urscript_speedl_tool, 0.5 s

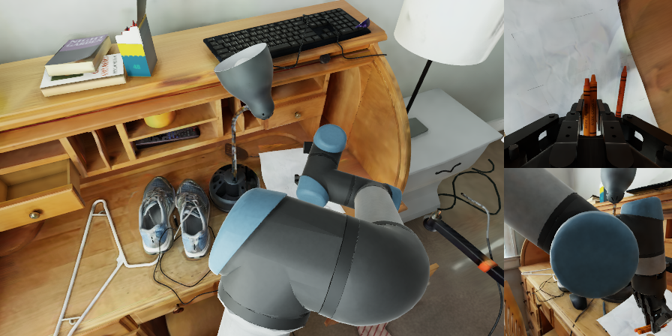R 195 823 604, 2 98 18, 100 0 -7, 15. Camera 876, 0 76 65, 100 -1 0

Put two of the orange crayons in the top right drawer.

speedl(in_tool([-0.106, 0.041, -0.020, -0.05, 0.00, -0.14]), a=5)
rq_move(255)
